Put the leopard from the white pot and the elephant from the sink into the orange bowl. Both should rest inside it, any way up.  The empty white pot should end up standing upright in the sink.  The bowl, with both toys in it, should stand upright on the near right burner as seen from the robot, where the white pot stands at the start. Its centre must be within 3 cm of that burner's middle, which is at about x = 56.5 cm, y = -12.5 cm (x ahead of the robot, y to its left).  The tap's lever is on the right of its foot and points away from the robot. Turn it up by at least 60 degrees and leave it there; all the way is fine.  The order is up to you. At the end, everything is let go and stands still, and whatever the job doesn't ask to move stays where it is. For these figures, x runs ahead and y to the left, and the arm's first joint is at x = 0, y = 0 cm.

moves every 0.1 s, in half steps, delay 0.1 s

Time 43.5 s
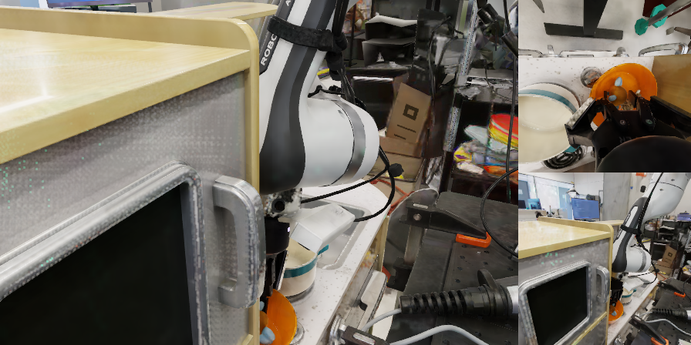C525 R496614370488597477456474414052e557455361

R507444512
R512420515501502498500
R517406518506508494500
R523400520510512492500
R528414530518520488500
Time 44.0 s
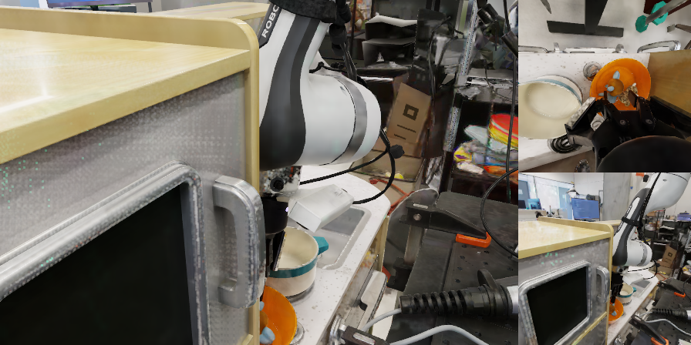C525 R494606373487597480456476414052e558449359

R527432539523524484500
R522456553525528483472
R516476559524526485472
R511490560522524488474
R510498550515518491485
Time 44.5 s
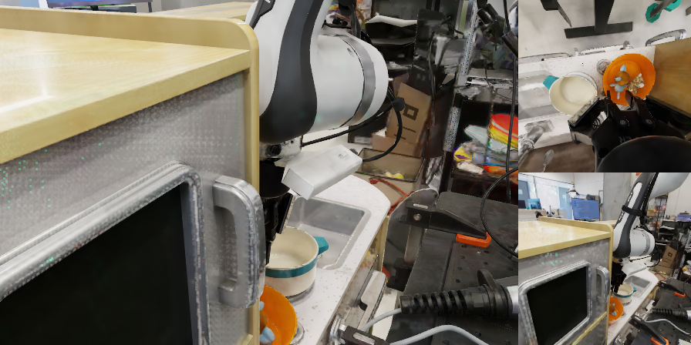C525 R497597381492600495444491418034e556440348

R505502547514516493495
R502504544513514492500
R499506542512514493500
R496508538512512493500
R496512536509510494500
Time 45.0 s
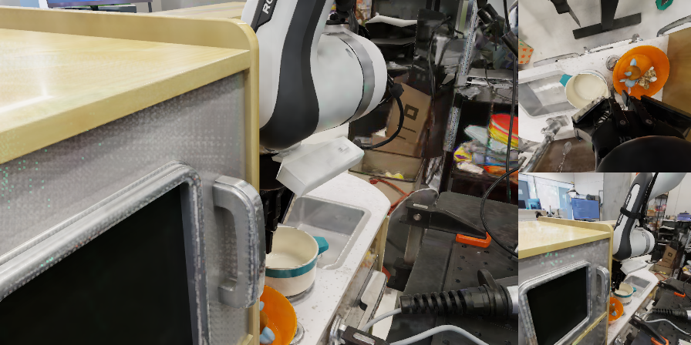C525 R499595387495600503437499422024e553440343

R497514534509510494500
R497514534509508494500
R497514534509508494500
R496512528509506494500
R496512521506506494500
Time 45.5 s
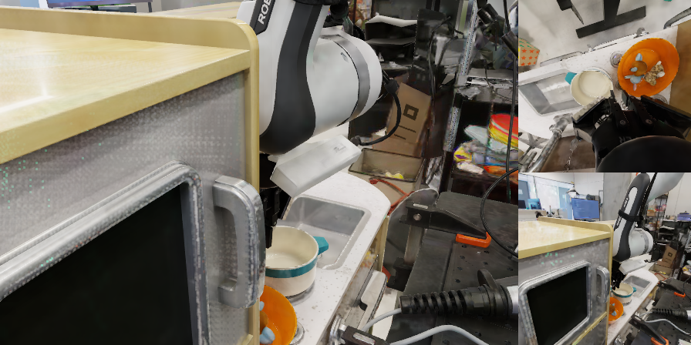C525 R499596391497600507434503425024e551441341

R496510517505504496500
R497510515
R497510515
R499510516
R498510513
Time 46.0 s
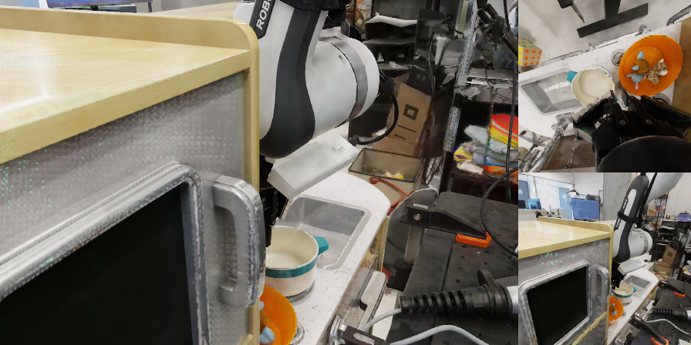C525 R498596392498600509434505425024e550442340

R497508508
R498504503
hold
hold
R502498497
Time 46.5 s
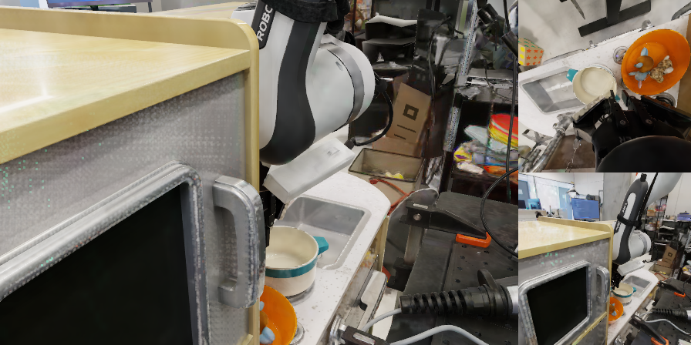C525 R498597394498599511433507426024e549443340

R504498498
R504498498
R504496498
R501496498
R501496498
R501496498
R500512500498500499500
R497528501499500497500
R496548502
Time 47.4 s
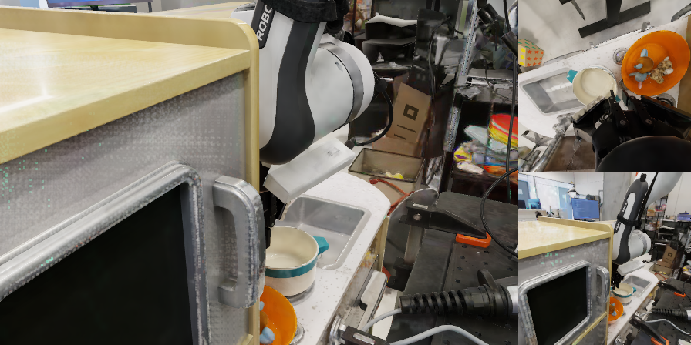C525 R498598394499600510433507426024e548444340

R496568507501500496500
R496572507
R493570507
R490550508
R488532507
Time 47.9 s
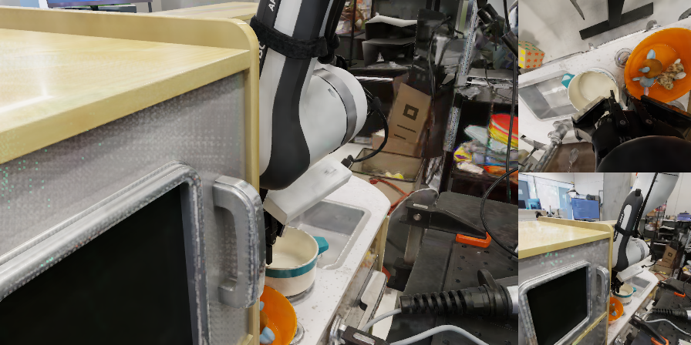C525 R499606394502600509433508426024e546450341

R489518505
R491510503
R493508503501500503476
R494508501501500503476
R496508502501500503478
